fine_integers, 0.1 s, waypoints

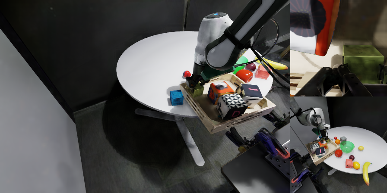R 528 107 38, 1 0 -100, 10 99 0, 46. Camera 144 540 546, 66 -25 -71, -43 -90 -8
52762,10740,3770,1610,31323,-6,4569

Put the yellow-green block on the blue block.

52605,10729,7115,1489,31364,78,546
